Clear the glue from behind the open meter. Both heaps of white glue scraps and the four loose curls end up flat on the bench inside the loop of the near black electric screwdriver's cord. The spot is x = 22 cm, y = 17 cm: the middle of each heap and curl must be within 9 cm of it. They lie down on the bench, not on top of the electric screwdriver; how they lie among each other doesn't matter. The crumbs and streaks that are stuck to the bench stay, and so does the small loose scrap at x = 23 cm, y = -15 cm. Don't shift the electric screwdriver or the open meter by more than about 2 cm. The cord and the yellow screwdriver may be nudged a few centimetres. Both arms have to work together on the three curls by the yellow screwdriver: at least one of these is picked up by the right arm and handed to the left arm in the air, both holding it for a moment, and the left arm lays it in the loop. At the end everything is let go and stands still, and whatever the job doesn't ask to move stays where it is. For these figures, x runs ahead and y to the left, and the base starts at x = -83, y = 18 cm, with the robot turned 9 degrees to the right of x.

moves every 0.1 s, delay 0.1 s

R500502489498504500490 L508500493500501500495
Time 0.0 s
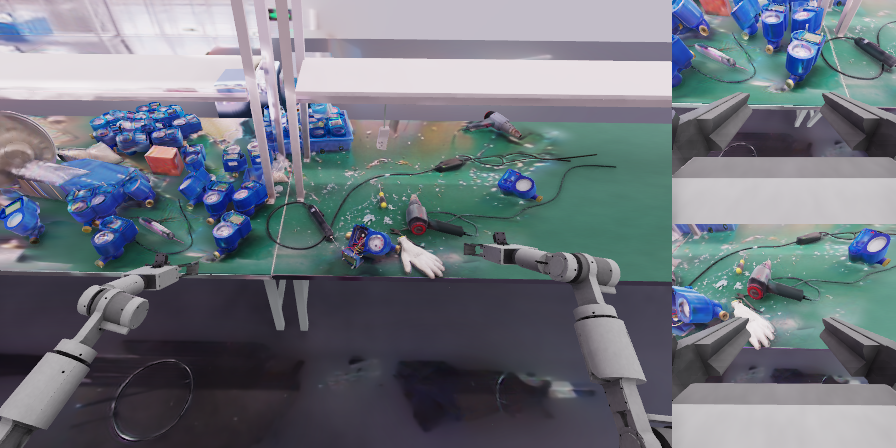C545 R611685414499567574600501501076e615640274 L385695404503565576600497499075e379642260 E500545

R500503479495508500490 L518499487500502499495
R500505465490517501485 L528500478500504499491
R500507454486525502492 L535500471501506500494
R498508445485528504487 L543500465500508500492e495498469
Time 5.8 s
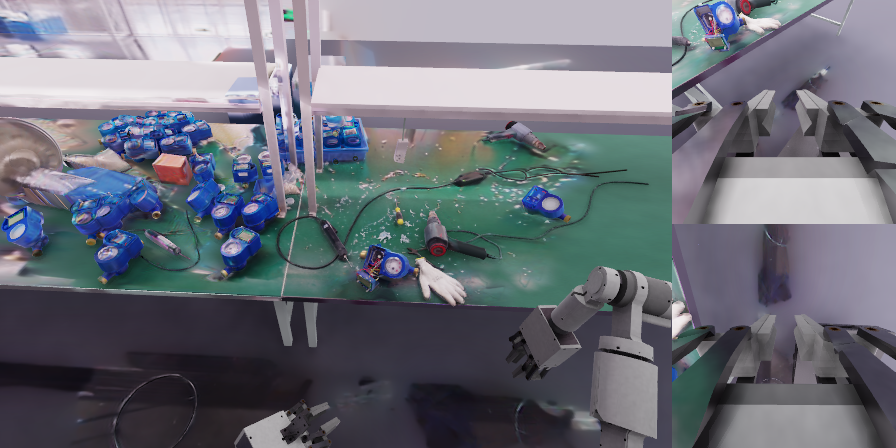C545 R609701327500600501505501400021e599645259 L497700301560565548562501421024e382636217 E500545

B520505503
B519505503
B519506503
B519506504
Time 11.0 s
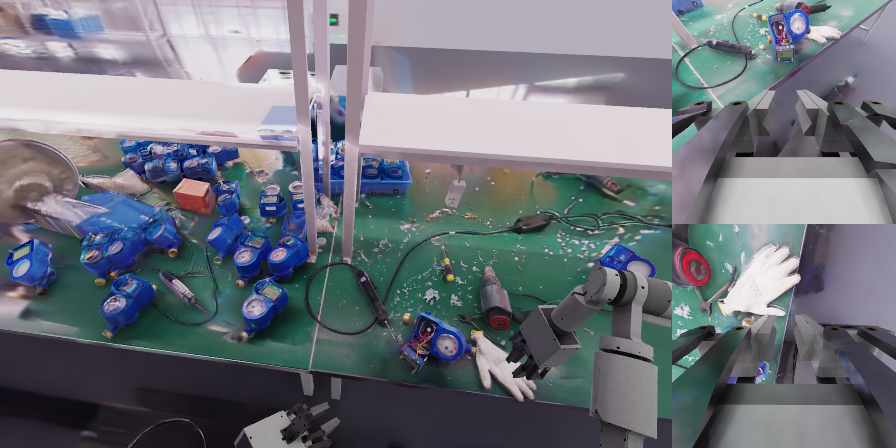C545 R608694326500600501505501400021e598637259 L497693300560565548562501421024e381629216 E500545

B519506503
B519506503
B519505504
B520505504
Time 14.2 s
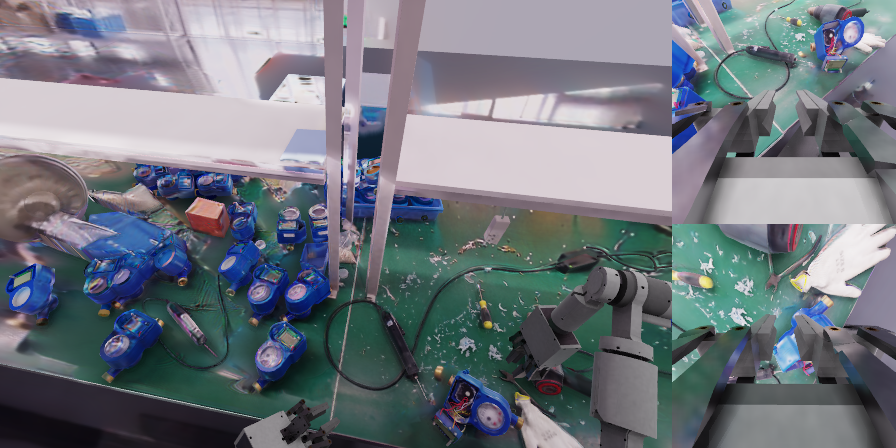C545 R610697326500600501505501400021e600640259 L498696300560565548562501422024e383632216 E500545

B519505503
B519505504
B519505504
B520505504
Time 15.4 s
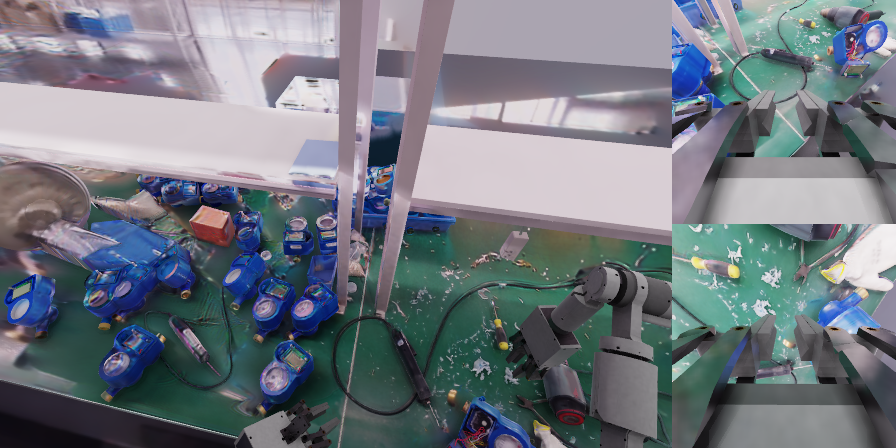C545 R611695325500600501505501400021e601638258 L500693298560565548562501422024e384629215 E500545

B520506504
B520506504
B520506503
B520505503
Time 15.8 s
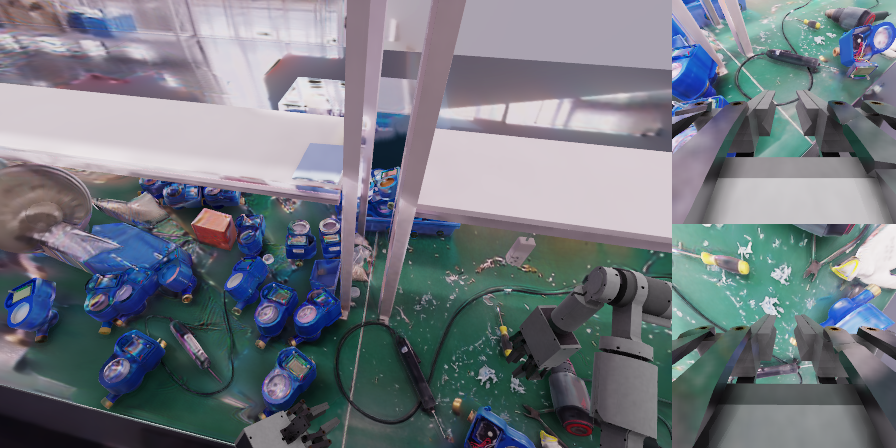C544 R613699333500600501505501400021e603642265 L502698306560565548562501422024e386634222 E500545

B520505504
B519505504
B515504503
B510503502
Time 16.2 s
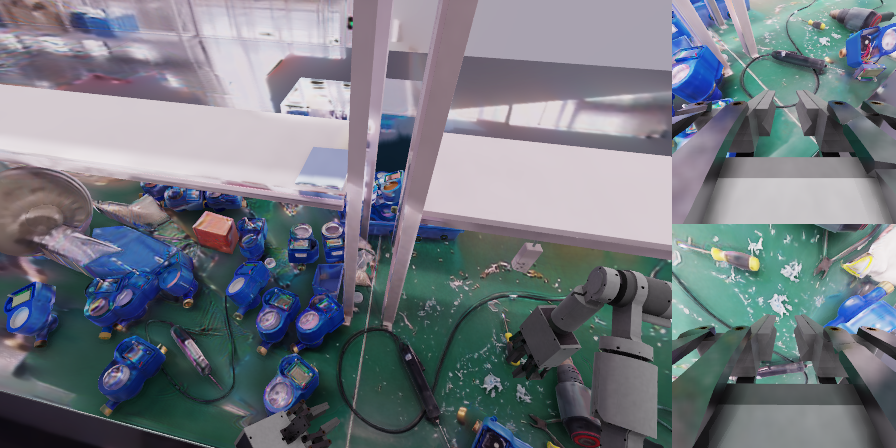C545 R605696326500600501504501400021e594639259 L493695301560565547561501421024e377631219 E500545

B505502501
hold
hold
hold
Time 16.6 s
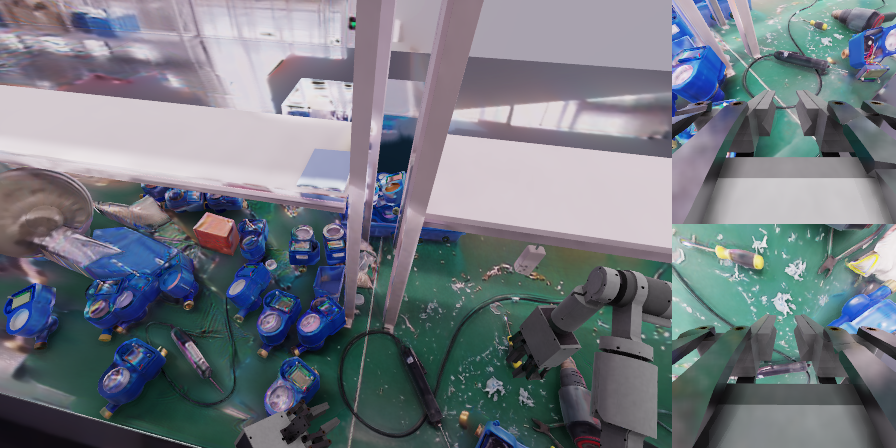C545 R605696326500600501504501400021e595639259 L493695301560565547561501421024e377631218 E500545

R503510506
R506520512
R510532519
R512541524
R516546530e515500519
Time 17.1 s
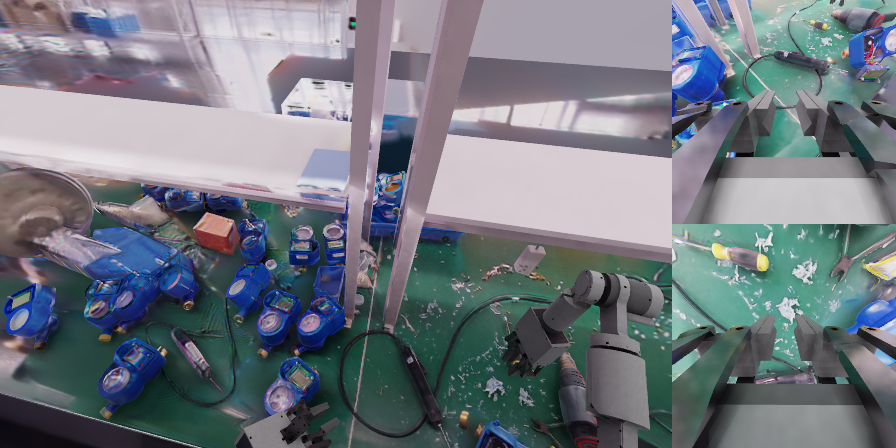C545 R608707331500600500504500400021e596639261 L494695301560565547561501421024e377631218 E500545

R519549535500501499500e517498527
R521535539
R521521542
R518510535
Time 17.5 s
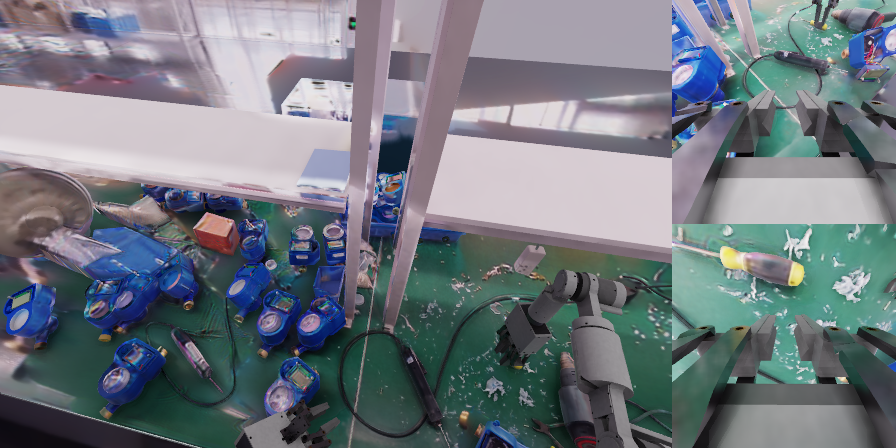C545 R616725346500600499503499400021e602638272 L494695301560565547561501421024e377631218 E500545

R514504526
R506507513
R502510504
R501507501
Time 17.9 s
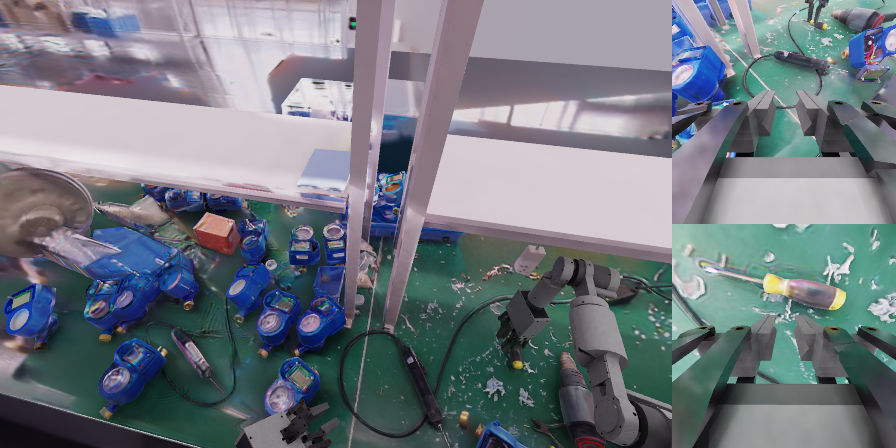C545 R621728356501600501503500400021e606635282 L494695301560565547561501421024e377631218 E500545

hold
hold
hold
R500505499
R500510499
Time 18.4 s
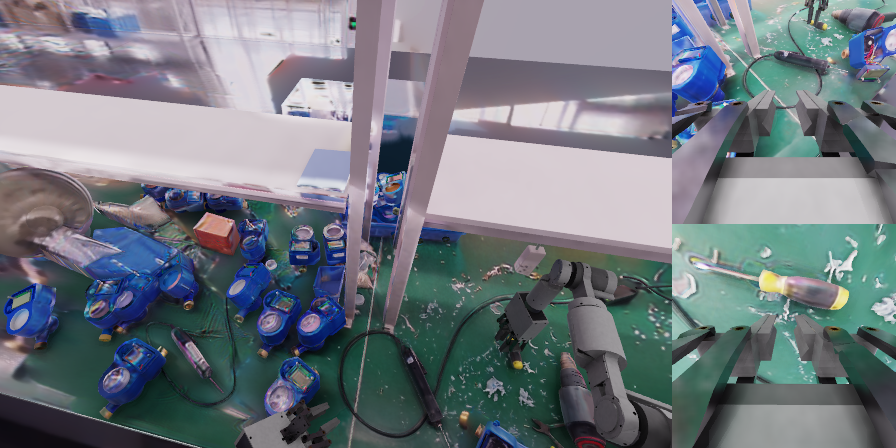C545 R621729356501600500503500400021e606635282 L494695301560565547561501421024e377631218 E500545

R500511499
R501510499
R500508500
R500506500
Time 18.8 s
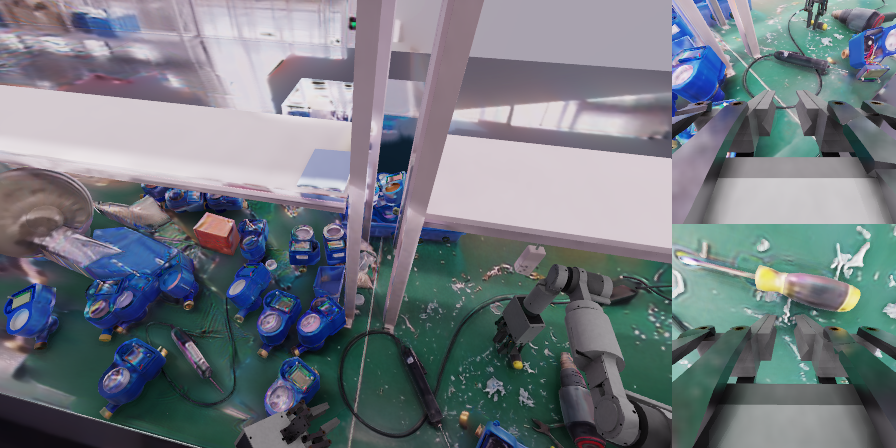C545 R621734356501600500503500400021e606635282 L494695301560565547561501421024e377631218 E500545

R500503500
R500502500
hold
hold
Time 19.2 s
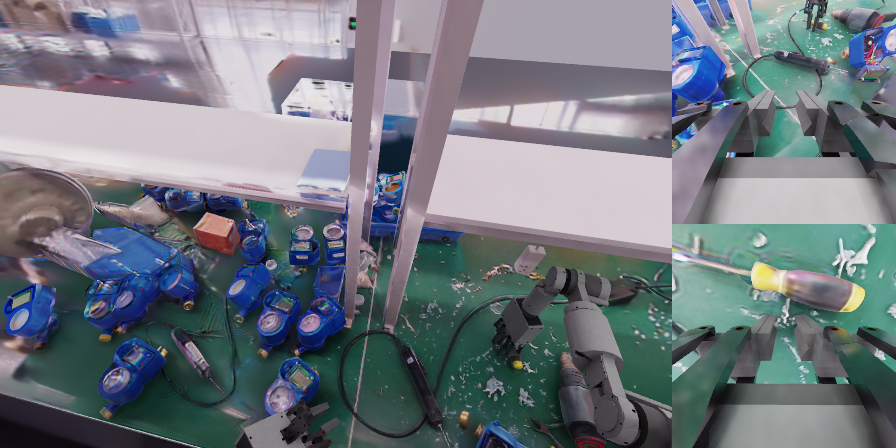C545 R621735355500600500504500400021e606635282 L494695301560565547561501421024e377631218 E500545

hold
hold
R500500501500500500494
R500500501500500500494
R500500500500500500488
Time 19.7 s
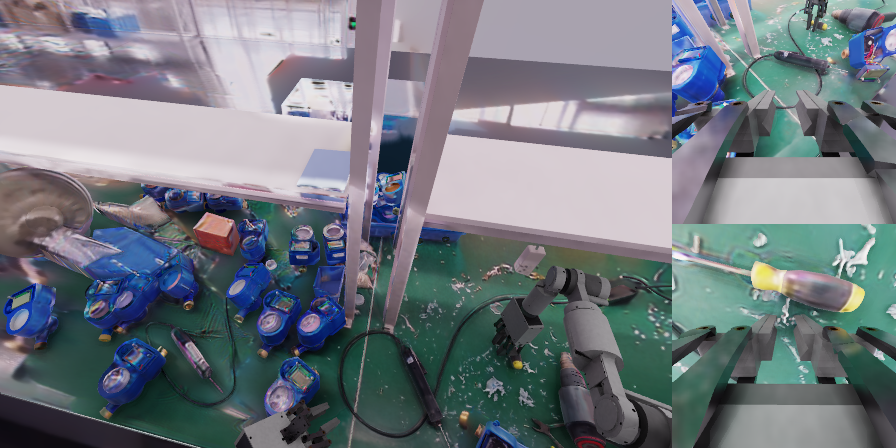C545 R621735355500600500504500400019e606635283 L494695301560565547561501421024e377631218 E500545

R500500501500500500490
R500501501500500500492
R500501501500500500494
R500500501500500500495
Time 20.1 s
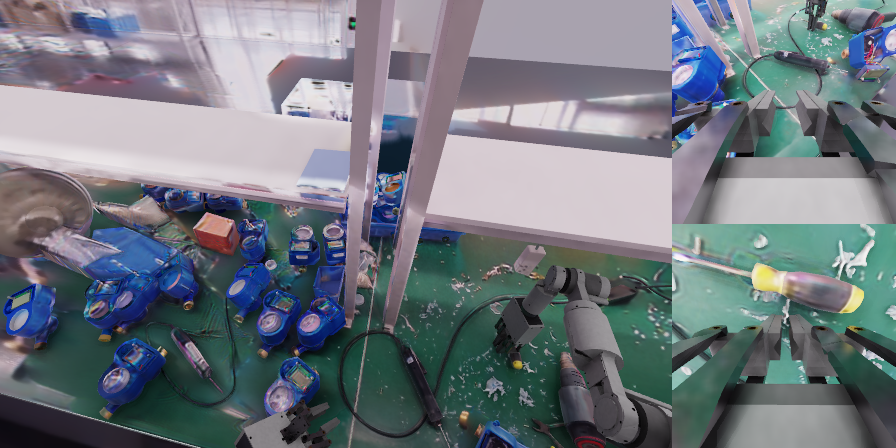C545 R621735355500600500504500400009e606635283 L494695301560565547561501421024e377631218 E500545

R500500501500500500495
R500496501501500500504
R500492501
R500484500
R499477500
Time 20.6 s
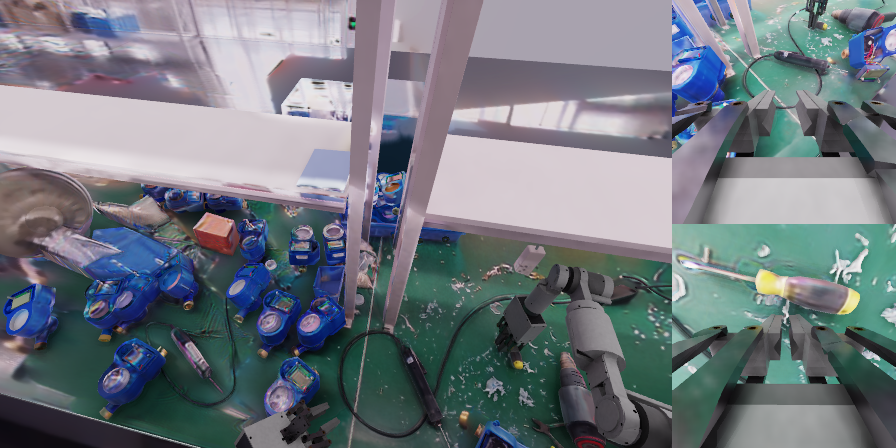C545 R622732356501600500504500400009e606635282 L494695301560565547561501421024e377631218 E500545

R499486500
R500497500
hold
hold
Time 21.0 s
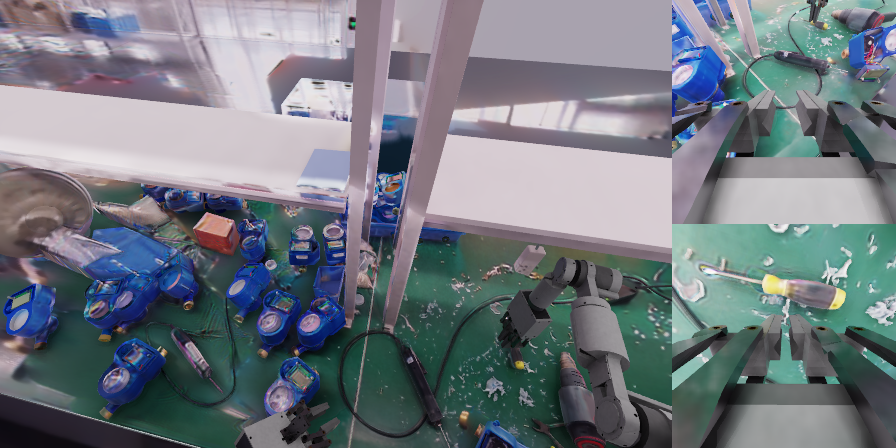C545 R622727356501600501503501400009e606636281 L494695301560565547561501421024e377631218 E500545

hold
R492498496500496499500
R485496491500492499500
R477494486500484499500
R472493483500477499500 Le492505513
R467493482500468498500 Le490506516
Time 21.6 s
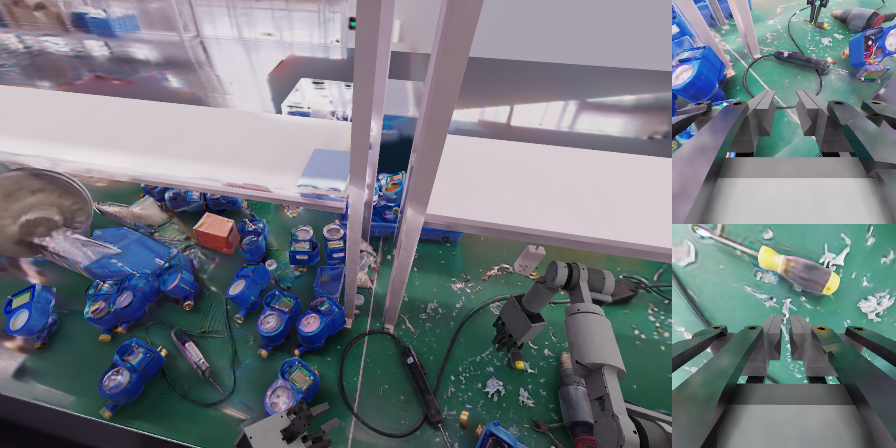C545 R615725351502600501522500402009e604637276 L494695300560565547561500421024e377631219 E500545

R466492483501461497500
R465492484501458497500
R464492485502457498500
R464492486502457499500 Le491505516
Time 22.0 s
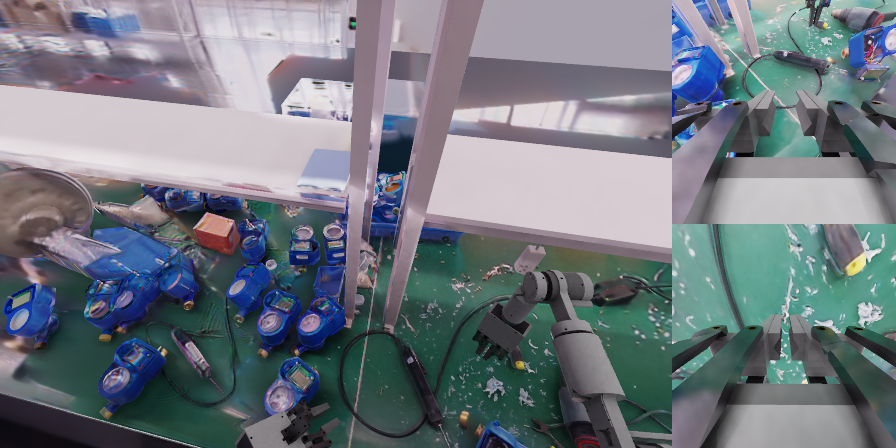C545 R599721345505600505574500433009e604639267 L494695300560565547561500421024e375632222 E500545

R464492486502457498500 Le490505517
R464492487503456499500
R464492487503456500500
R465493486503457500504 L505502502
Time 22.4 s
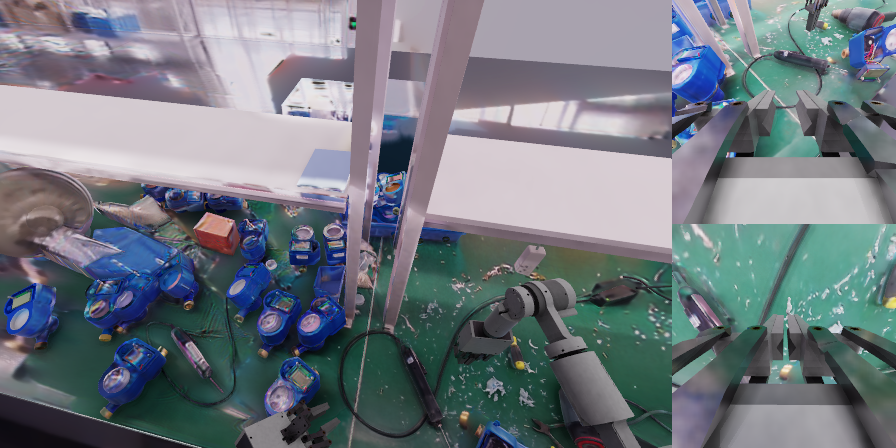C545 R582717339501599511600499496002e610640261 L494695301560565547561500421024e373633226 E500545

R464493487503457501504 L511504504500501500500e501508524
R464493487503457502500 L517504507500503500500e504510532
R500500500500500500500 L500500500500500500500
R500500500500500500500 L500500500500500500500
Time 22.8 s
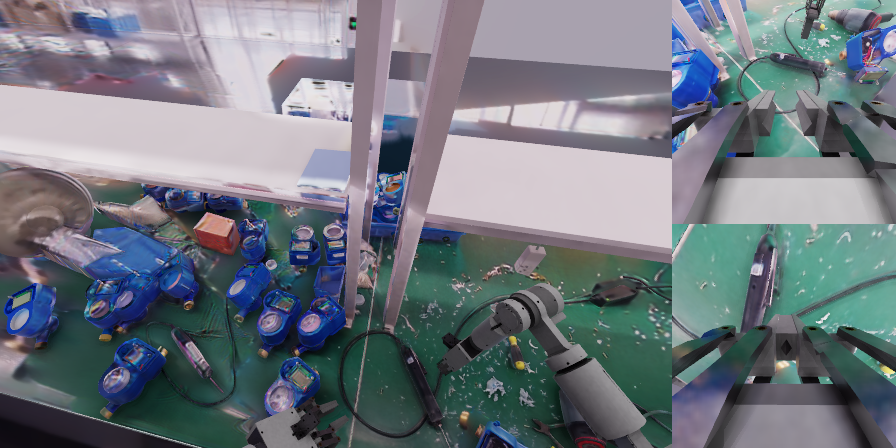C545 R569715334493599513588500548000e617639261 L498695302561564546560500420024e375635232 E500545

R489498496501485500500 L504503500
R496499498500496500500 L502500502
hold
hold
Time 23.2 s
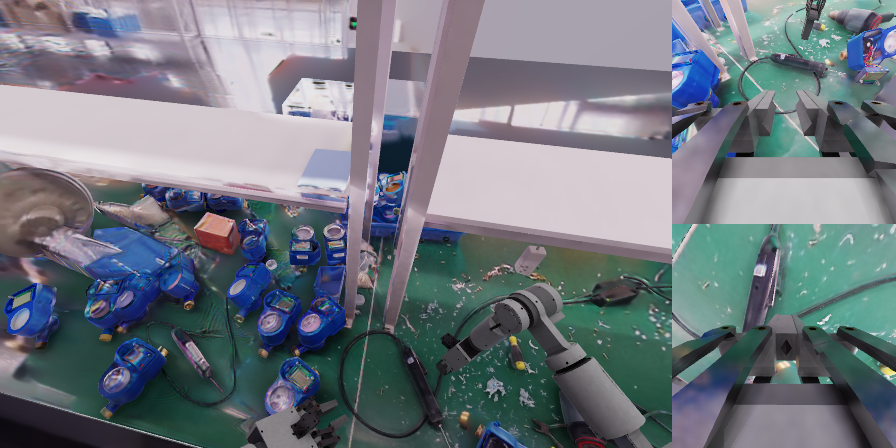C545 R568715333492599512584500554000e617639261 L498696302562564545559500419024e375635232 E500545

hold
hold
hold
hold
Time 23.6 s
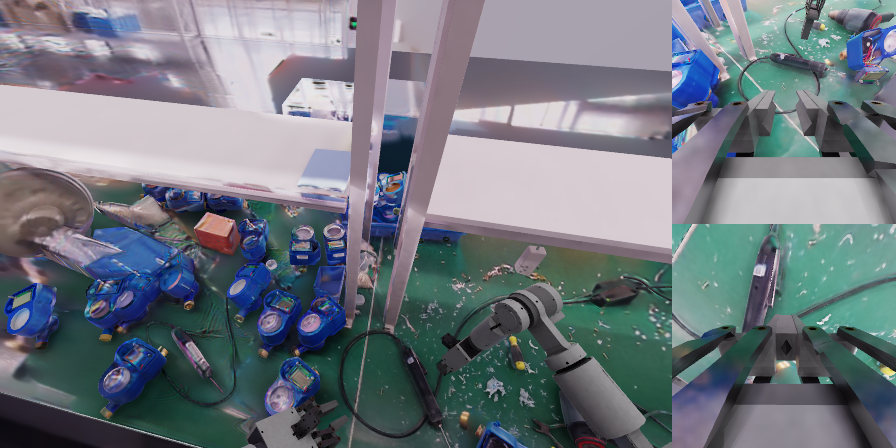C545 R568715333492599512584500554000e617639261 L498696302562565545559500419024e374635232 E500545

hold
R508502501499503500514
R516502502497506499511
R525507502496508498520
R530513504495510497513
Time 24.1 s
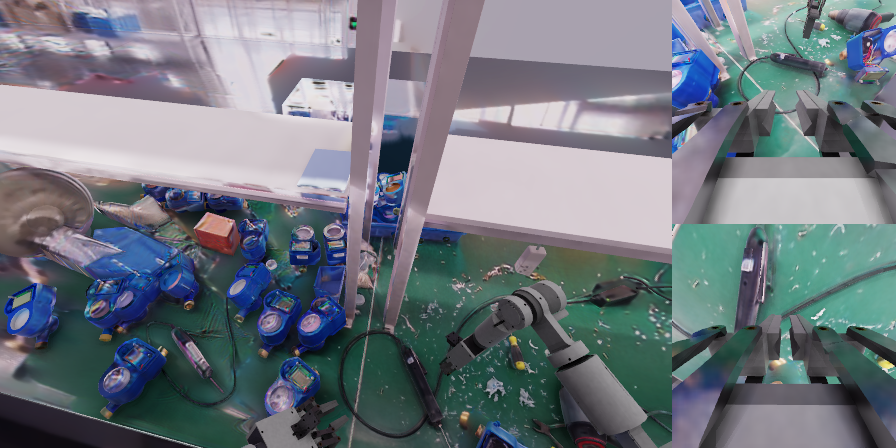C545 R573715334494599510587500549012e618639262 L498696302561565545559500419024e374635233 E500545

R529519503494511497520
R525521503495511498514
R519518502496509498509
R513514502496506499500
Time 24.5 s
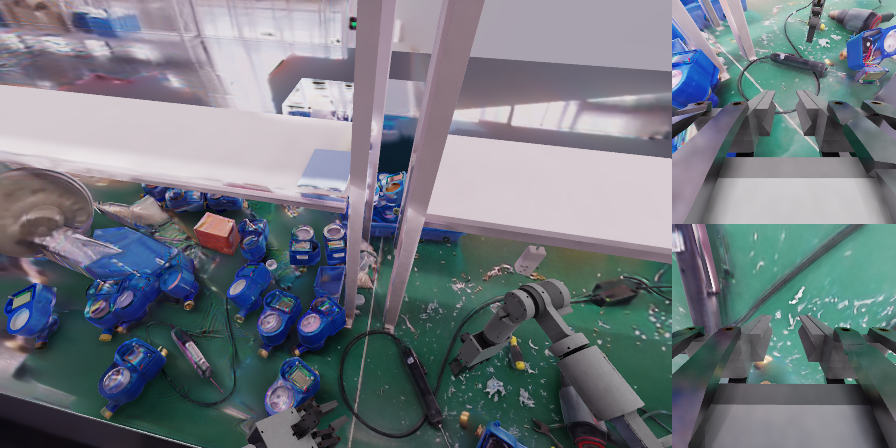C545 R584723334499600502594500535032e619639265 L498696302561565545559500419024e374635233 E500545

R506513501498503500500
R501513501
R500507500
hold
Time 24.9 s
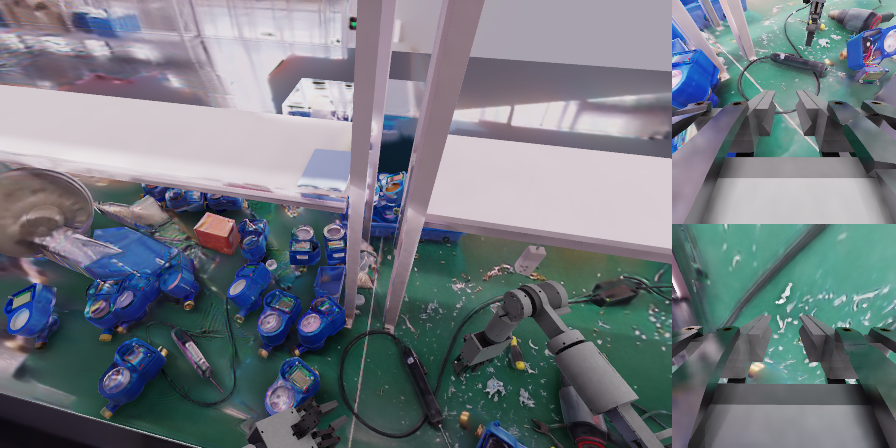C545 R588728336500600500595500530033e618638267 L498696302561565545559500419024e374635233 E500545

hold
hold
R499506500
R499511499
R500512499
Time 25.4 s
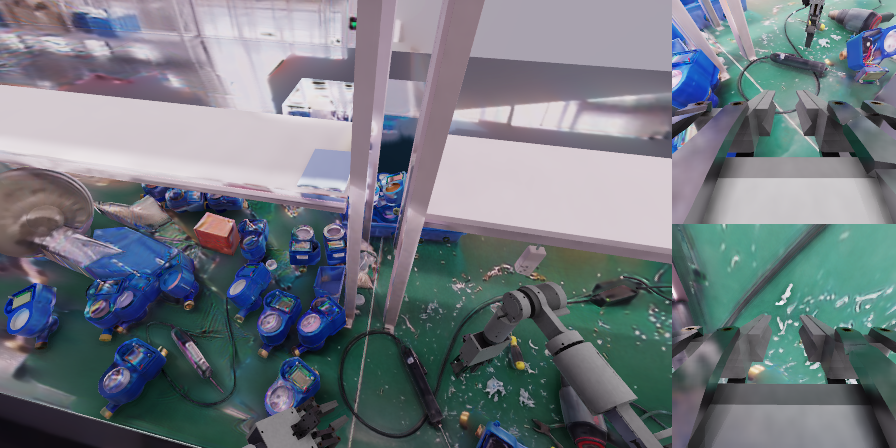C545 R587730336499600501595500530033e618639267 L498696302561565545559500419024e374635233 E500545

R500512499
R500509500
R500506500
R500504500
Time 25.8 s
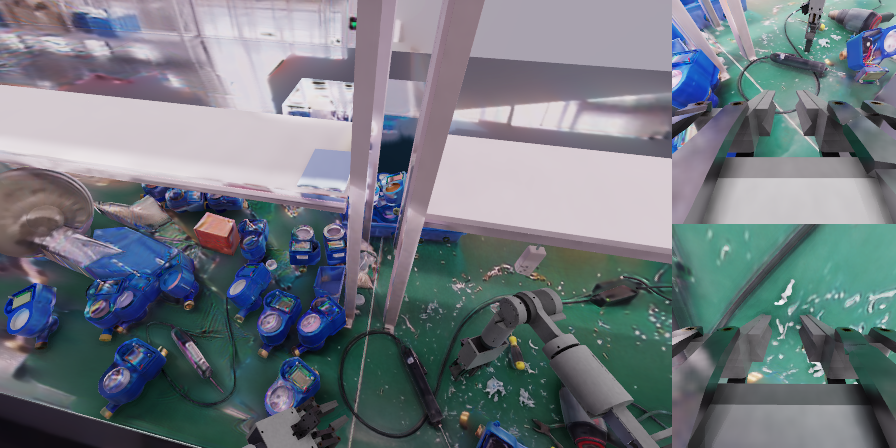C545 R587734336500600500596500530033e617639266 L498696302561565545559500419024e374635233 E500545

R500502500
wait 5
R500500500
hold
hold
hold
hold
R499499500
R500499500
hold
hold
hold
hold
R500500500500500500495
R500500500500500500495
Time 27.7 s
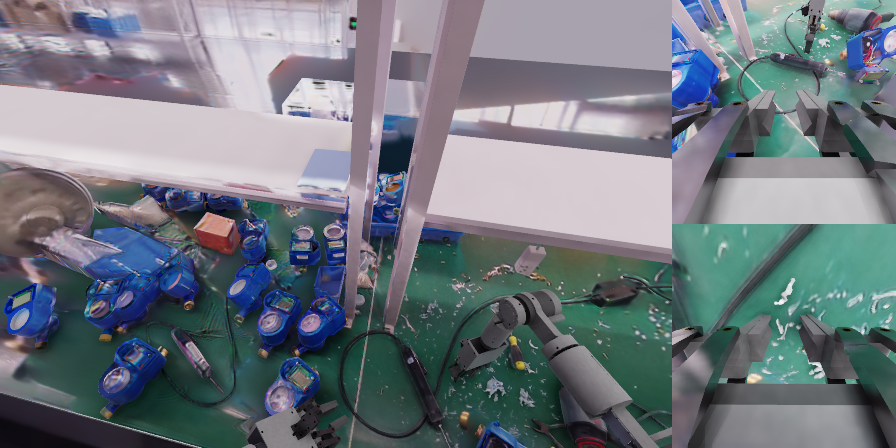C545 R588735335500600500595500530033e617639266 L498696302561565545559500419024e374635233 E500545

R500500500500500500495
R500500500500500500493
R500500500500500500495
R500500500500500500493
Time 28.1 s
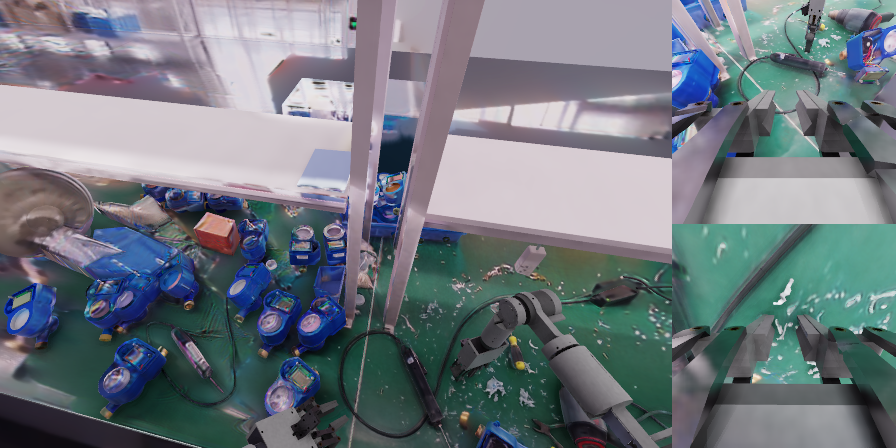C545 R588735336500600501595500530024e617639266 L498696302561565545559500419024e374635233 E500545

R499500500500500500493
R500500500500500500495
R500500500500500500493
R500500500500500500493
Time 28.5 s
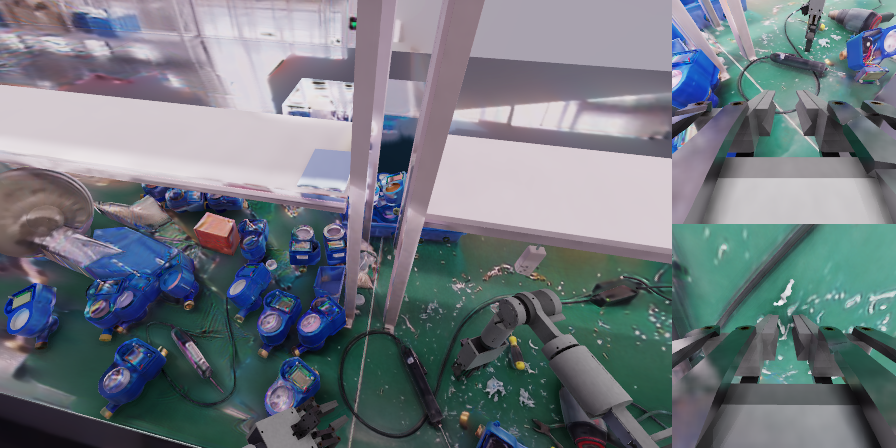C545 R588735336500600501595500530016e617639266 L498696302561565545559500419024e374635233 E500545

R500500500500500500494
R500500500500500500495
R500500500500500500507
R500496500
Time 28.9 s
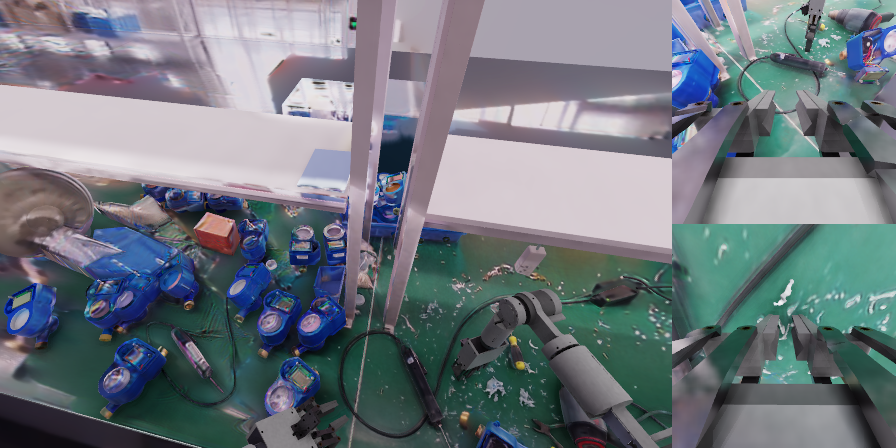C545 R588735336500600501595500530015e617639266 L498696302561565545559500419024e374635233 E500545

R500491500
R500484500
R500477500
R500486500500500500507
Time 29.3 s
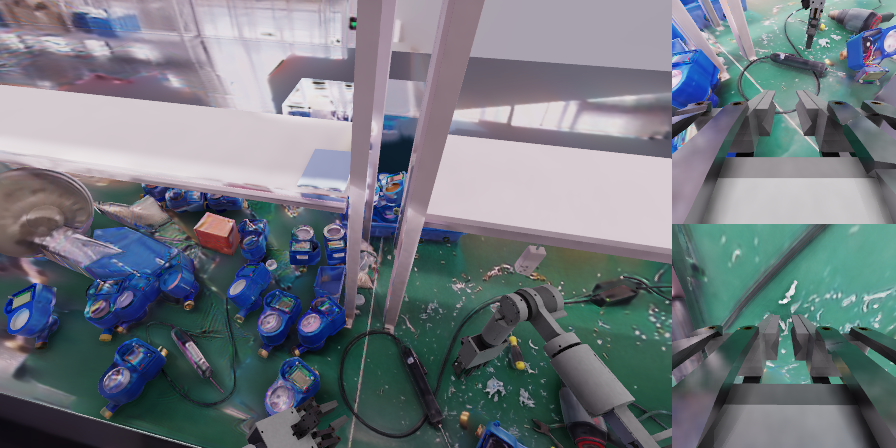C545 R587729335500600500595500531012e617639266 L498696302561565545559500419024e374635233 E500545

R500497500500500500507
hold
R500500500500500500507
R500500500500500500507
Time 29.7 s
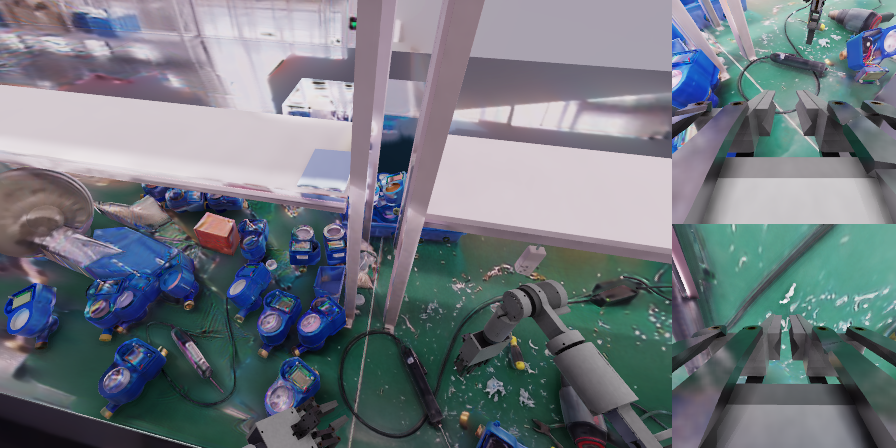C545 R586727335500600501595500531009e618639266 L498696302561565545559500419024e374635233 E500545

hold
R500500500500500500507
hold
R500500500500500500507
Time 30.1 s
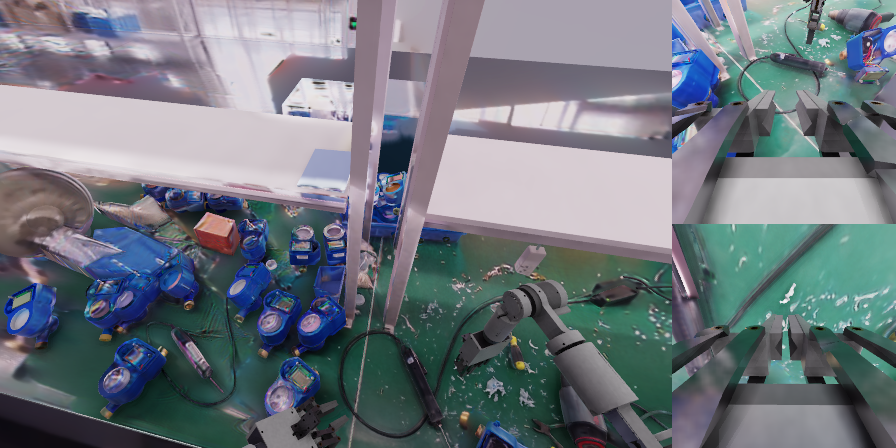C545 R586727335500600501595500531006e618639266 L498696302561565545559500419024e374635233 E500545

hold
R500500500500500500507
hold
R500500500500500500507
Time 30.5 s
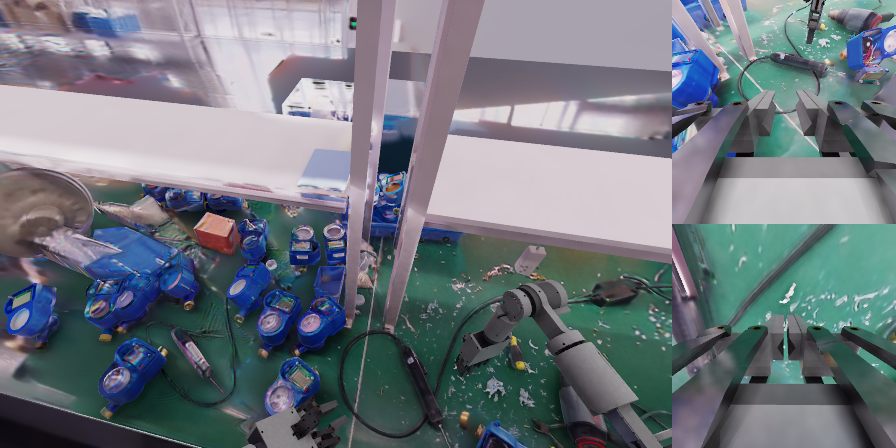C545 R587727335500600501595500531003e618639266 L498696302561565545559500419024e374635233 E500545

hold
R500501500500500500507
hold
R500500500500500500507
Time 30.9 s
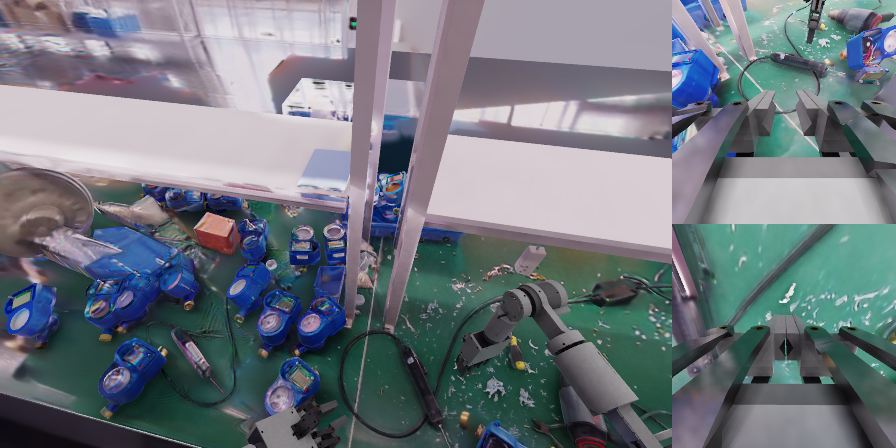C545 R587727335500600501595500531000e618639266 L498696302561565545559500419024e374635233 E500545

hold
R500500500500500500507
R499502500500507500534
R498504499500513500534
R498504499500516500525
R498505499500518500506
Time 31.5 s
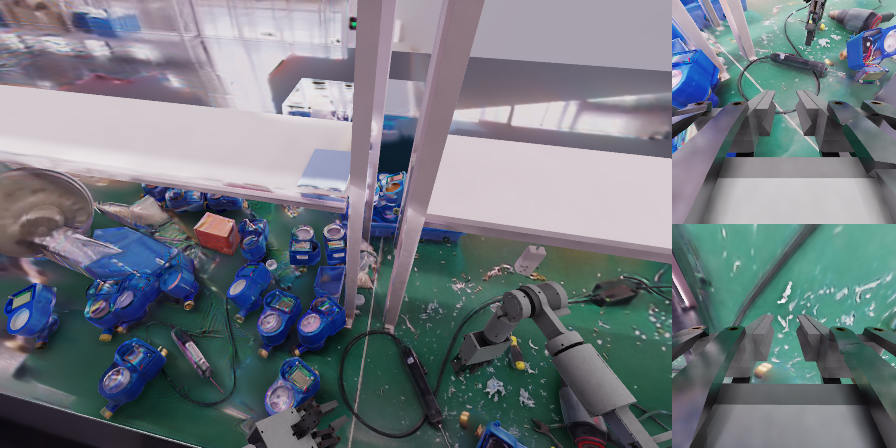C545 R587728335500600501599500517030e616639265 L498696302561565545559500419024e374635233 E500545

R499504499500513500500
R499502499500509500500
R499501500500505499500
hold
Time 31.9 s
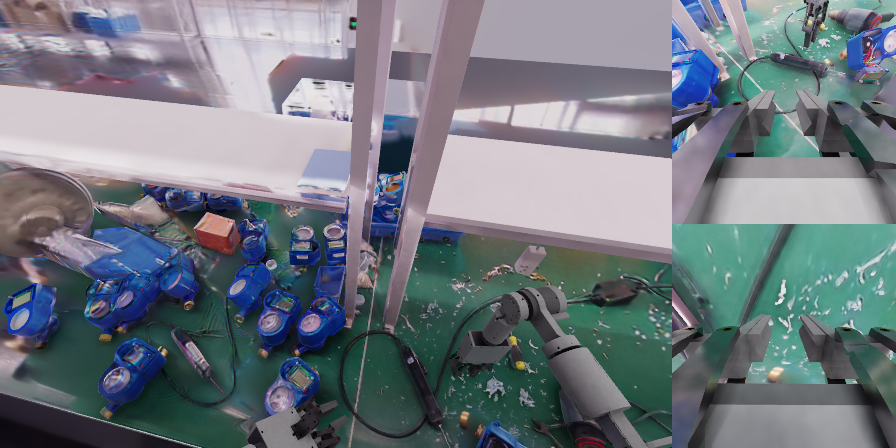C545 R586729335500600501600500499033e612639264 L498696302561565545559500419024e374635233 E500545

hold
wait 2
R500505500
R500509500
R500510500
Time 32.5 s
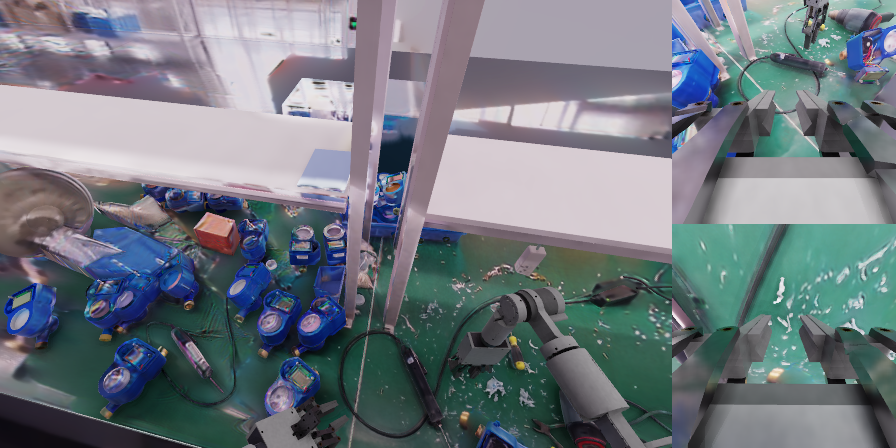C545 R586731335501600500600499498033e612640264 L498696302561565545559500419024e374635233 E500545

R500510500
R500508500
R500505500
R500503500
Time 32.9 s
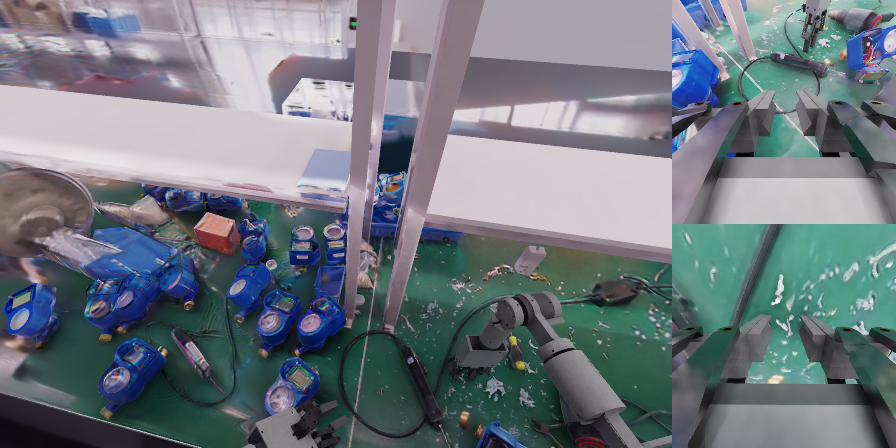C545 R587734335501600500600499497033e611640264 L498696302561565545559500419024e374635233 E500545

R500502500
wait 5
R500501500
R500501500500500500495
R500500500500500500495
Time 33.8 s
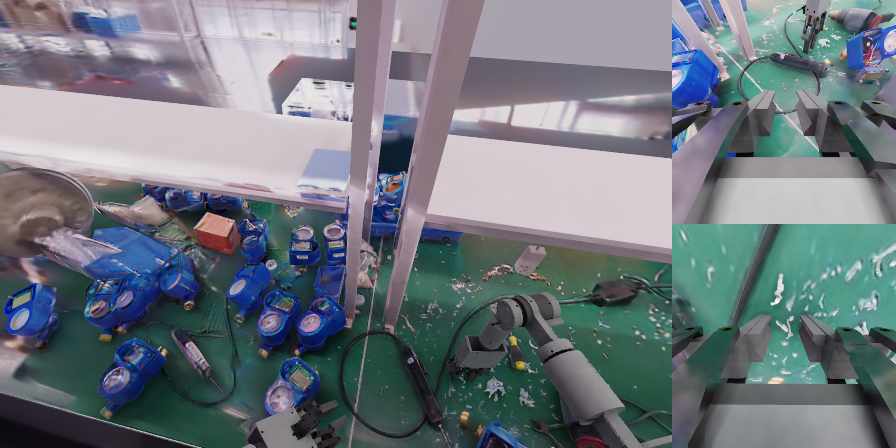C545 R587735334501600500600499497032e611640264 L498696302561565545559500419024e374635233 E500545

R500500500500500500493
R500501500500500500493
R500501500500500500493
R500500501500500500493
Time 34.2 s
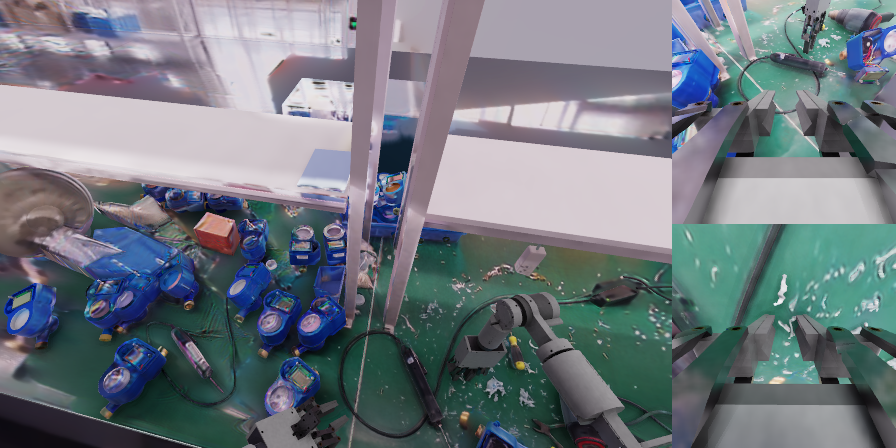C545 R586735335500600501600500498023e611640264 L498696302561565545559500419024e374635233 E500545

R500500501500500500493
R500500500500500500493
R500500500500500500493
R500500500500500500495
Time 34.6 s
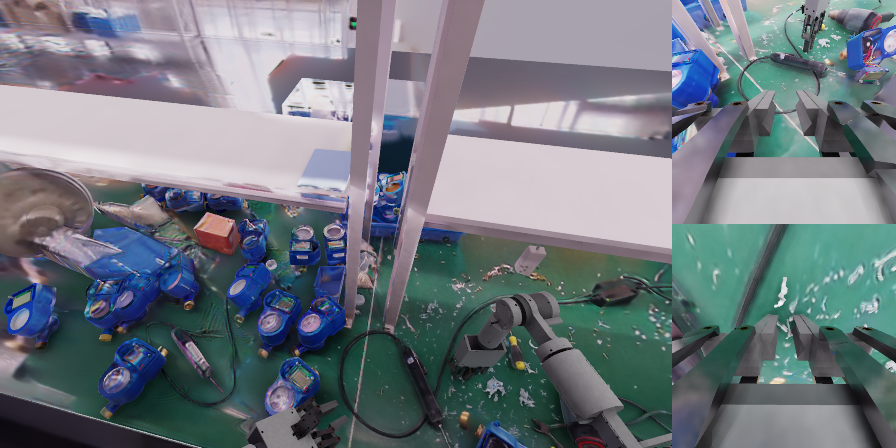C545 R586735335500600501600500498017e611640264 L498696302561565545559500419024e374635233 E500545

R500500500500500500495
R500500500500500500507
hold
hold
